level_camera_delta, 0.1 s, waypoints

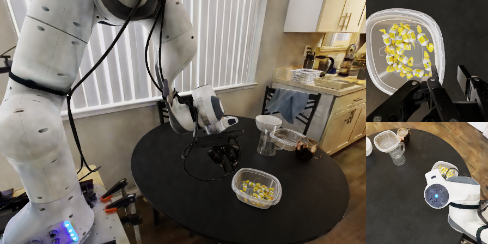R 194 489 638, 37 91 -21, -80 42 43, 31. Camera 583, 0 41 91, 100 -1 0

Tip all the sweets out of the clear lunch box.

R505497502500500498501
